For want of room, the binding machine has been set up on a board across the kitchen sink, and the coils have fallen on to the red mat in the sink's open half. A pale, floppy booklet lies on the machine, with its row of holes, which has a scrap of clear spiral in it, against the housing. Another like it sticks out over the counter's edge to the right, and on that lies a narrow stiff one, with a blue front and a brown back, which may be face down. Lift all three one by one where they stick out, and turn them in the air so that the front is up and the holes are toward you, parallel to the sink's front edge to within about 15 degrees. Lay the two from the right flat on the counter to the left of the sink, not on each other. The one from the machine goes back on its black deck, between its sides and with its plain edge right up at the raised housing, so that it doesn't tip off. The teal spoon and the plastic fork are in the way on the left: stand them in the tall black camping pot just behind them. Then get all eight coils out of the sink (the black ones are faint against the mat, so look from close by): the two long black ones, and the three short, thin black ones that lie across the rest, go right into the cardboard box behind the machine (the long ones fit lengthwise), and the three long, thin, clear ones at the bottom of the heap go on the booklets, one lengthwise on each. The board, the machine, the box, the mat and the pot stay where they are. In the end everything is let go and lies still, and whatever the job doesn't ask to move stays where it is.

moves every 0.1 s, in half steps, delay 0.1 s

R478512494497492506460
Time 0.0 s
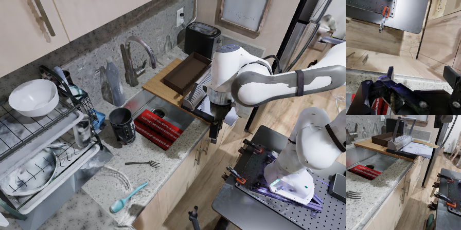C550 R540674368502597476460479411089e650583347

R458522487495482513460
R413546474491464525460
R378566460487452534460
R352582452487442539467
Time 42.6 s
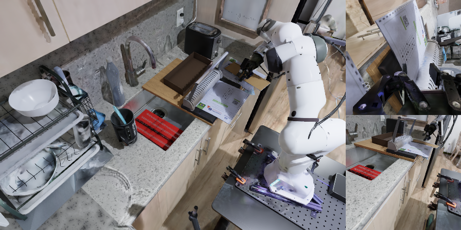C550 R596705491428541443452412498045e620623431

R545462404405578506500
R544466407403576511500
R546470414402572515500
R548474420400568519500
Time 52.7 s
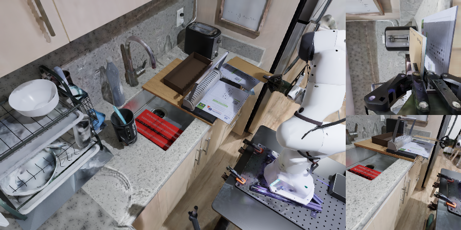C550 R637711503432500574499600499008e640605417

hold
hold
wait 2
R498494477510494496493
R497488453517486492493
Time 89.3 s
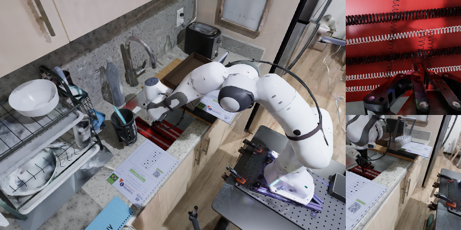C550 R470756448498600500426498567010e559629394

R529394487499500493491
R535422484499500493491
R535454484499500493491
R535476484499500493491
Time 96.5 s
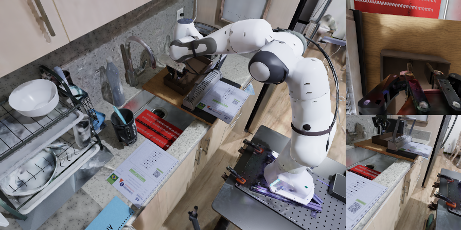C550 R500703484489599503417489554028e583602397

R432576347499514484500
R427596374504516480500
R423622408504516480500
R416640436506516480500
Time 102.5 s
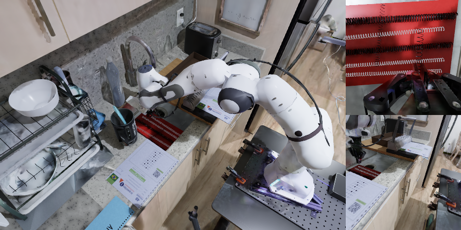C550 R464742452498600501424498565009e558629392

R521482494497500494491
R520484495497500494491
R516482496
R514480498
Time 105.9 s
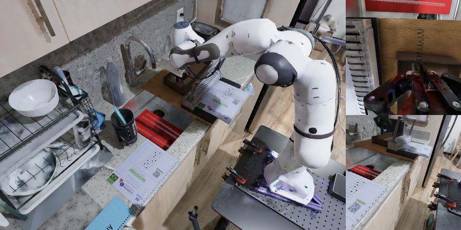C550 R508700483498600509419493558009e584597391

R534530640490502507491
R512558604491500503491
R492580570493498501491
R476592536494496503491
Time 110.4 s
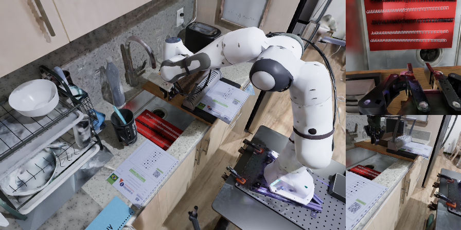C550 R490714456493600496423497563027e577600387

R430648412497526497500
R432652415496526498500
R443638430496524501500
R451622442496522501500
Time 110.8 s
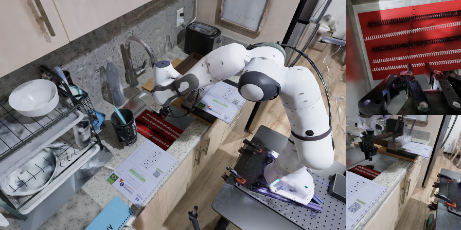C550 R481735440494600494429500571027e568608385

R462588465497518503500
R467562479497514503500
R472534493499510501500
R477516502499508501500
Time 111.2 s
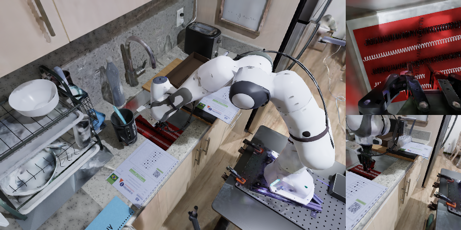C550 R477749433493600493434501575027e562615385

R480506505500506503500
R481504504500506503500
R484504504499506501500
R486506502
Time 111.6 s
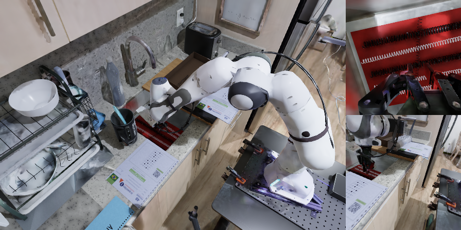C550 R476750433493599493434500575027e562616385

R487506501
R492506500
R496504501
hold
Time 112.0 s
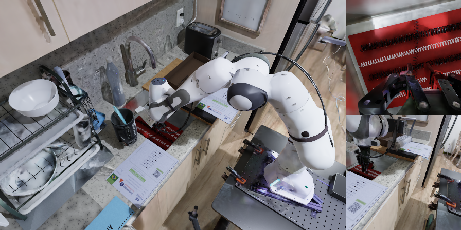C550 R475751433492599493436500577027e561617385

hold
hold
R503498497
R504498496
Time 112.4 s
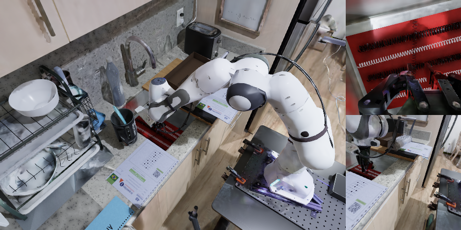C550 R474751434492599493436500577027e561618385

R504498496
R503498497
hold
hold
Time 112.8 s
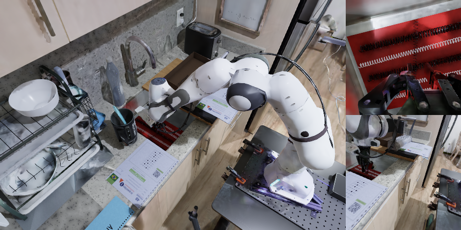C550 R474751433492599493436501577027e561618386

hold
R501514499
R499532499
R497550497
R494562497
R490562501
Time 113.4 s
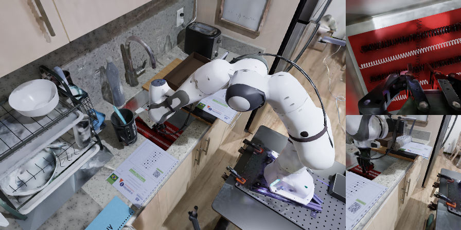C550 R475754432493599492436502577027e560619386

R486556505
R484544509504500504500
R484532509505500506500
R485524511505500506500
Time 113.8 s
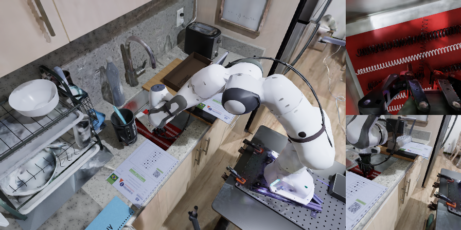C550 R475761431494599491437503577027e558623386

R487520509504498504500
R488514508
R488512508
R490510507504498504473
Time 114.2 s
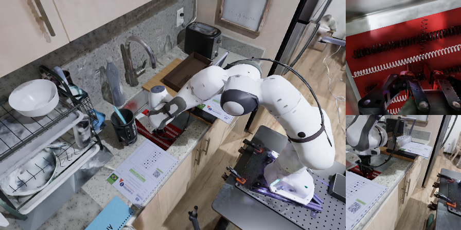C550 R475763431494599492437503577027e557625387

R491510508504498504473
R491510508504500504476
R491510508504500504486
R493508507503498503491
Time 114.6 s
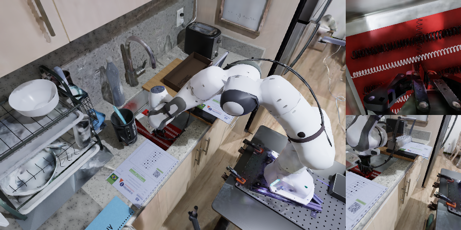C550 R474763432494599492437502577009e557625387

R496506504503498503491
R497506503501498501491
R499506501
R500506500
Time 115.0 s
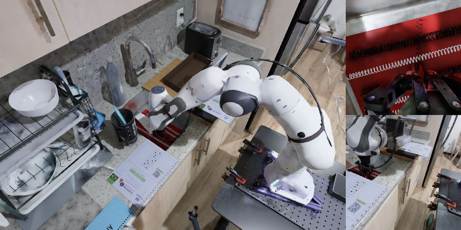C550 R473763432492599493437500577009e557626387

R500504500
R500504500
R501504499
R501504499
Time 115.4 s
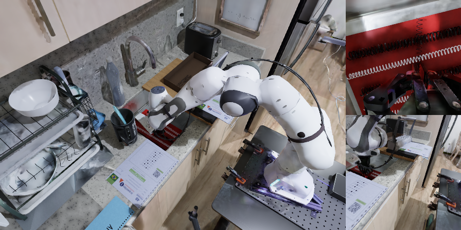C550 R473763432492599493436500577009e557626387

R501504499
R501504499
R503484500
R506464503
R508426506
R512388508
R517364506
R527352502
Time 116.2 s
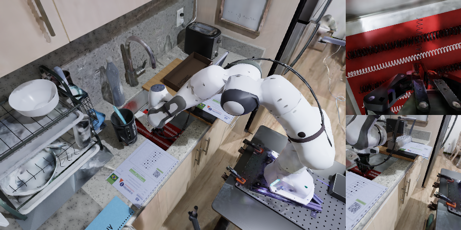C550 R472759434490599494436498577009e558623386

R536372494
R541398489499500493492
R544432486499500493492
R543456487500500492492
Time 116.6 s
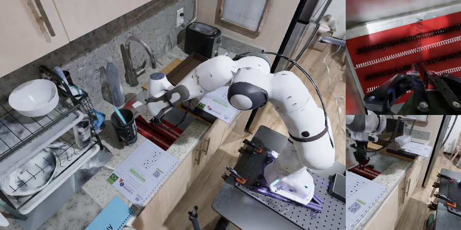C550 R470744435488599493436498577009e562616385

R541468489500500492492
R537470490500500492492
R534470490500498492492
R533468491500498492492
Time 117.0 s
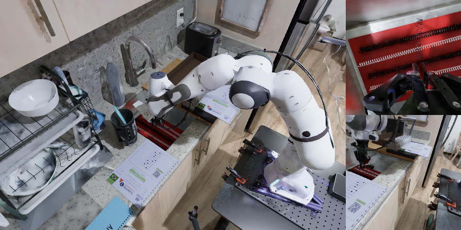C550 R472743435489599493437499577009e563614385

R529468493502500493492
R520472495
R513480496
R506492497
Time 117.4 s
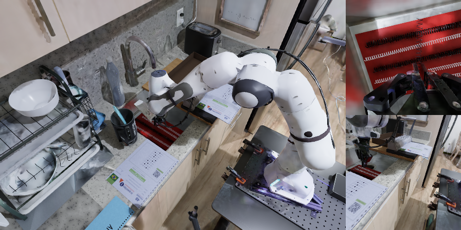C550 R475740434492599493435500576009e564611383

hold
R497506503
R494506503
R493506504
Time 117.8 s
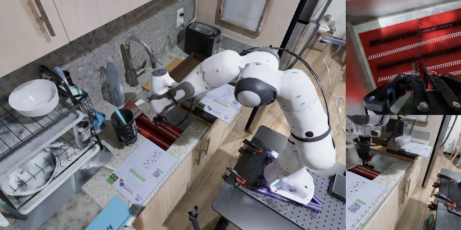C550 R476738433493599493436501577009e565610383

R493506504
R493506504
R493504504
R493504504
R493504504
R495482510501496501492
R499458517504494502492
R514414536506490500492
R532374546508484500492
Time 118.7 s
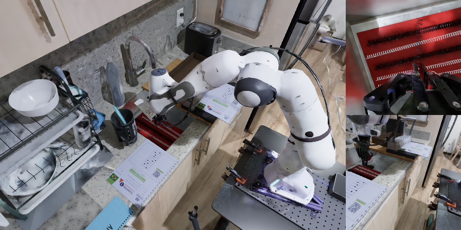C550 R476737435492600495436499577009e566609383

R557350564506480500492
R575340575504476502492
R594358590500474503492
R607380600498472504492
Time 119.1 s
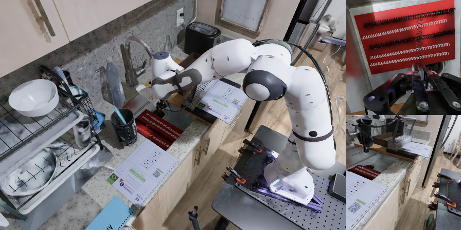C550 R480718447492600500431495572009e573602383

R615412612497474503492
R616434619496476504492
R610458624494480503492
R601470630493482504492
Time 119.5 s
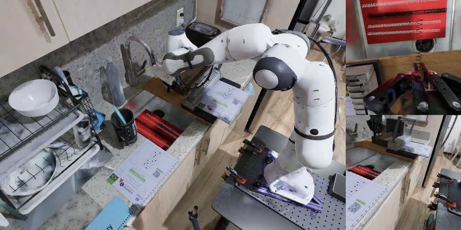C550 R496704467491600500425493565009e582597387

R590484635491484505492
R577496642491486508492
R567512643491488508492
R558524642493490507492
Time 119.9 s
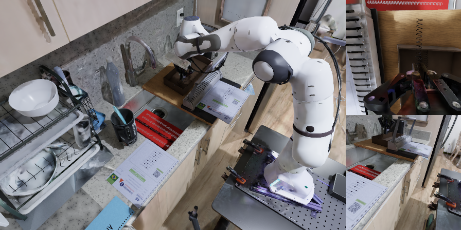C550 R514701489492600499422494562009e585599396

R534548607493490507492
R511566574494492508492
R490580536495492507492
R480586513495492507492
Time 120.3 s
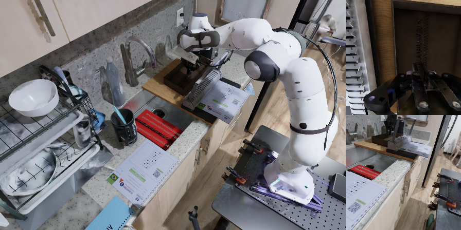C550 R523708505492600497422495562009e584607405

R474570508498492510492
R477554508498494510492
R480528508500494511514
R481508506500494511513
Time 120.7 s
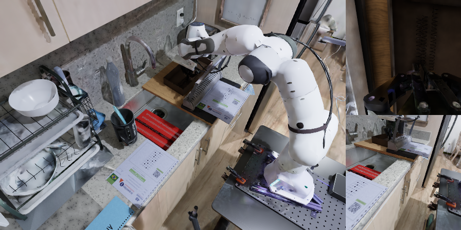C550 R523719505493600496421497561009e581612408

R481498506500494511513
R483496505500494511500
R483496505500496511500
R484498504498496513500
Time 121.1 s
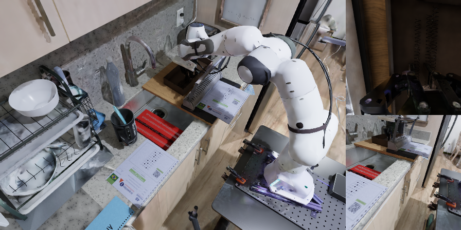C550 R522720506493600496421497561022e581613409

R489498502498496510500
R494500503498496507500
hold
hold
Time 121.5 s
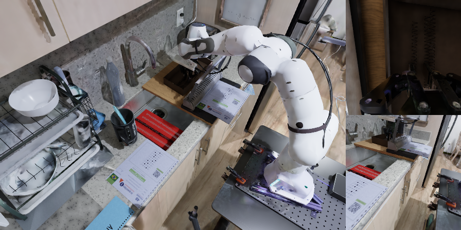C550 R521719506489599495420494559022e582613409

hold
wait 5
R504478502
R506456503
R509420497500500497506
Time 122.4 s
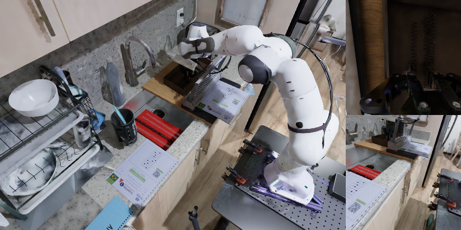C550 R520719507487599496419492559022e582613409

R515388489499498496506
R497396438497482491506
R476416389499464487500
R453452347501448480500
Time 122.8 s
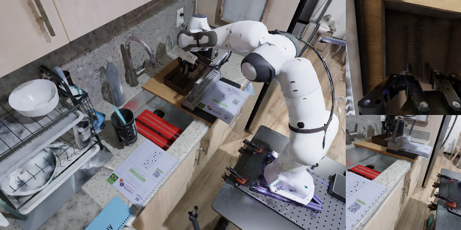C550 R517707506486599496417491555028e583609407

R439482319502438479500
R439506314504432477500
R444520320505428479500
R451540333508424482500
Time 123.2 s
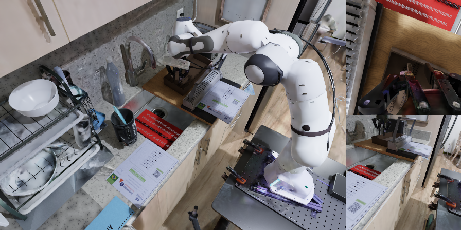C550 R502704482494600494404496527028e580604397

R453554344509420486500
R459576358512418489500
R462592368512416492500
R469612381512414495500
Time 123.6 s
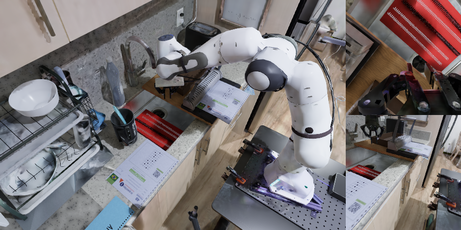C550 R490713458501600496401501487028e576603390

R473630394510412496500
R482642413507414499500
R489648426506416500500
R496634446504428502500
